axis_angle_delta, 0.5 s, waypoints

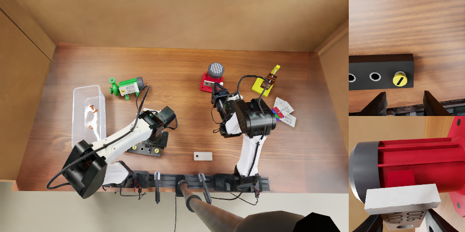R 448 -156 96, 96 26 -9, -10 2 -99, 40. L 148 115 88, -8 -1 -100, -11 -99 2, 32. Camera -37 23 930, 36 2 -93, 4 -100 -1

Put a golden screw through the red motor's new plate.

right position: 0.0 0.0 0.0; rotation: 0.33 0.73 0.59 0.2; gripper: 2.9
left position: -1.1 0.5 -2.9; rotation: 0.35 0.89 0.31 4.1; gripper: 3.2
